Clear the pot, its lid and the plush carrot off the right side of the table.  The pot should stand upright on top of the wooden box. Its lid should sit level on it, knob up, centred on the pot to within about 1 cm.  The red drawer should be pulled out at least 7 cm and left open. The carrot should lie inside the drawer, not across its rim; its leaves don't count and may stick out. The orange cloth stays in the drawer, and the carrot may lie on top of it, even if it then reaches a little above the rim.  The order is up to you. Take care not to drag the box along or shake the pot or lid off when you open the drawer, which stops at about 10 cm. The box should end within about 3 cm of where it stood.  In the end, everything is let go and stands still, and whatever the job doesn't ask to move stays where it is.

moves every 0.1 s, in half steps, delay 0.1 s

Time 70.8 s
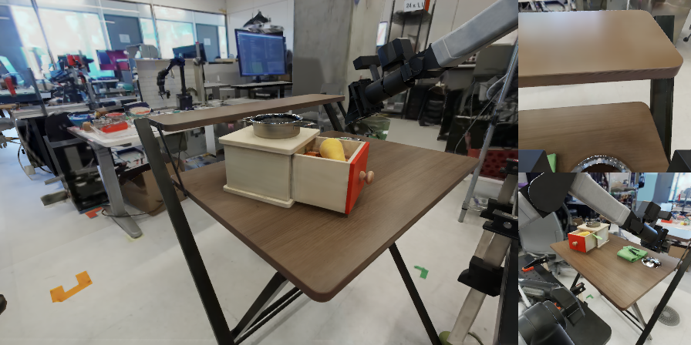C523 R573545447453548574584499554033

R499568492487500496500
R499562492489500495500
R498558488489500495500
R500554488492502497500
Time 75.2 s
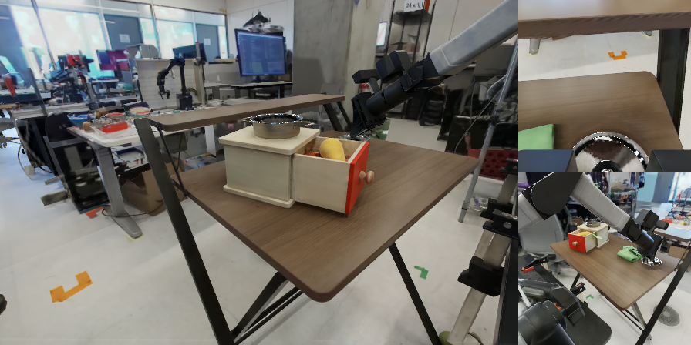C523 R575552442455557569584501554015

R502320486511498505490
R489324467509494505490
R470330448509494505490
R460336435508492503490
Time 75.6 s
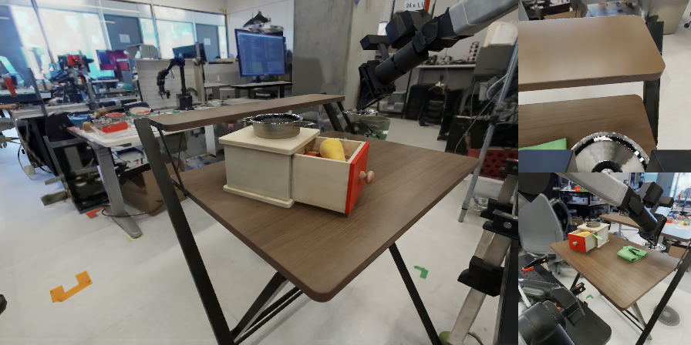C523 R577531440455556570584501554015

R441352413507492503490
R433370400505490503490
R442402405504494501490
R458430415
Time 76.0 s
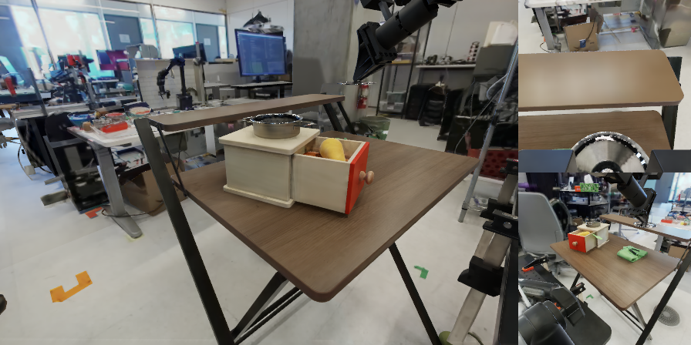C523 R566511427449554567580501560014

R469454426502502500490
R487472451
R485474452504506499490
R478466445506506501490
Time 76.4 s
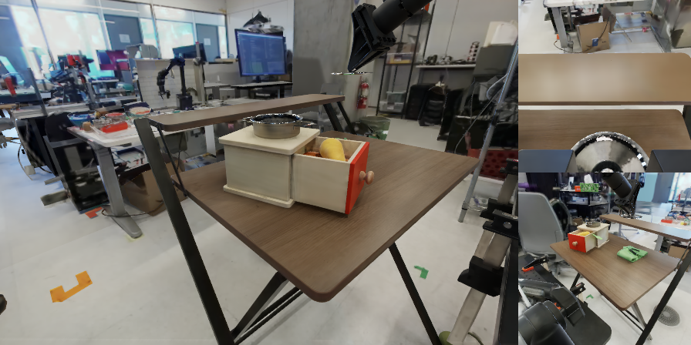C523 R559506414447555564578502563014

R468458434507504503490
R470450448509502505490
R466450448511502507490
R472458447509504505490
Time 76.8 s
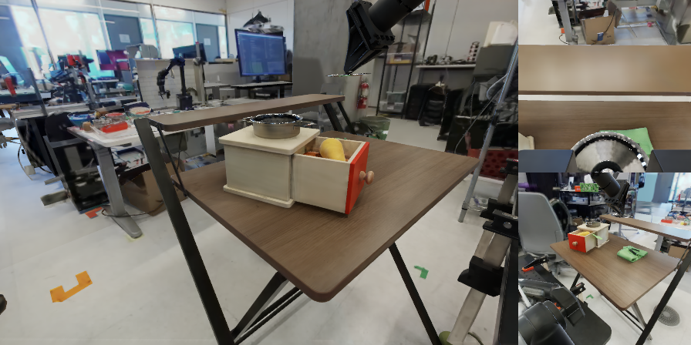C523 R553506404447557563577501564014

R469468438509504505490
R478468459509506505490
R471466450509504507490
R466462448509504507490
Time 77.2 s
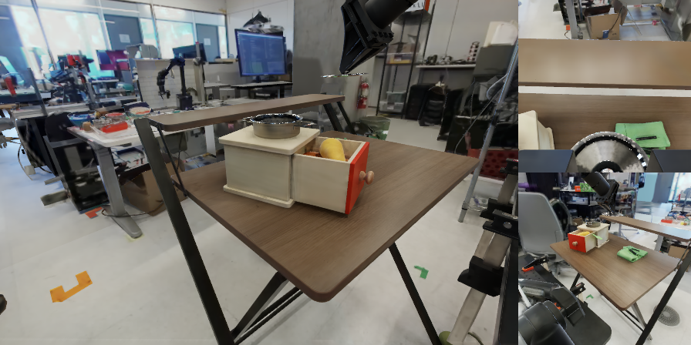C523 R548506394447558562576501565014

R463462439509504507490
R471460456511504508490
R473466449509504509490
R472470447509504509490
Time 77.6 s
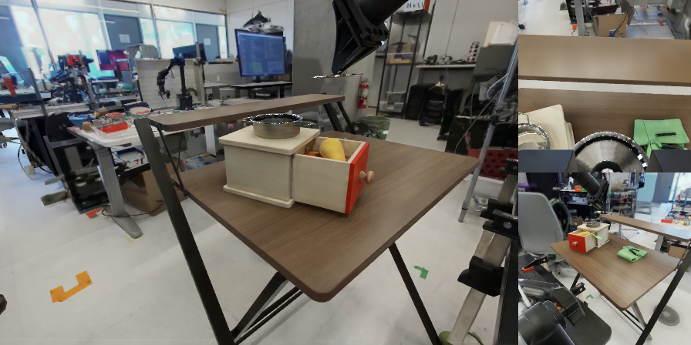C523 R541506384446558561575500567014

R466470442509504509490
R474464459509504509490
R472464460510504511490
R477466467510504511490
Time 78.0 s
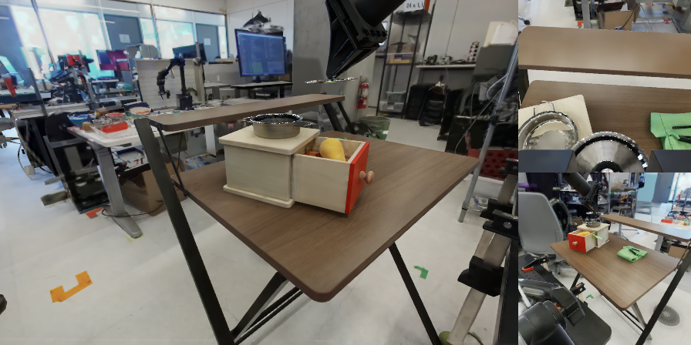C523 R536507374445559560573499568014

R481470468510506511490
R484470476510506511490
R482466476510504511490
R483462482510504513490
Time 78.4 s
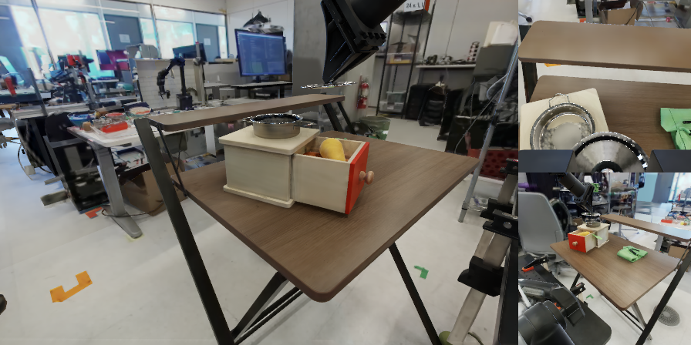C523 R533509368446559560573499568014

R486462490510504513490
R489464493508504513490
R489464495508504513490
R487466492508504513490
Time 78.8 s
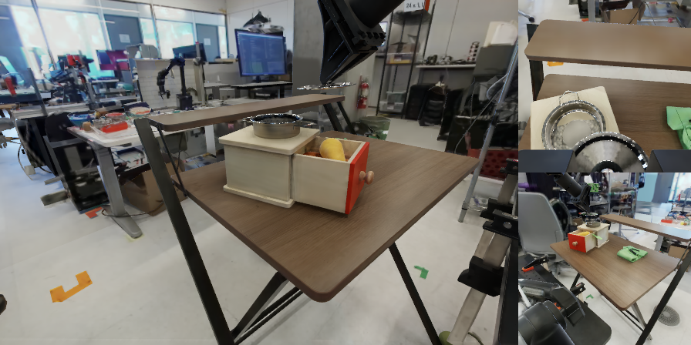C523 R531509365446559560573499568014

R486468490510504511490
R487468494510504511490
R492468499508504511490
R495468507508504511490
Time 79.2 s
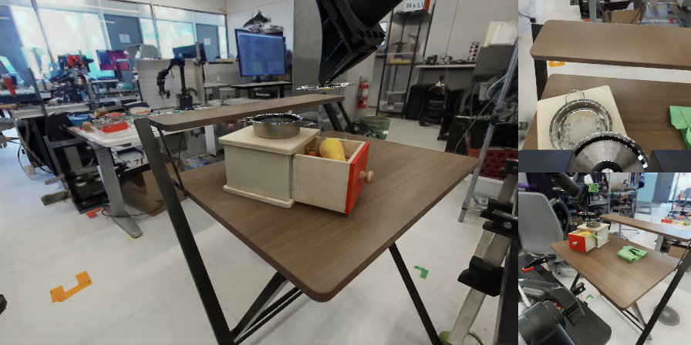C523 R530509362445559560573499568014

R495468509508504511490
R497468508508504511490
R495468511508504511490
R495468509508504511490
